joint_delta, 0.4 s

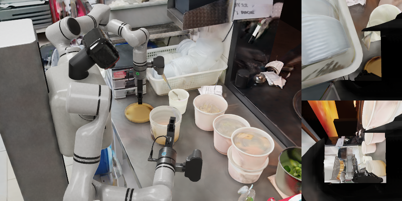R joints -18 111 -71 -92 -62 -90 178, 270 -144 192, 49 87 0, 0 0 -100, 30. L joints -45 -70 129 102 105 86 -216, 283 236 18, 0 0 -100, -34 -94 0, 3. Camera -107 -926 932, 29 75 -59, 94 -35 1

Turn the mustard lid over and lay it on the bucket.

R500500500500500500500499 L413573416520371596468497
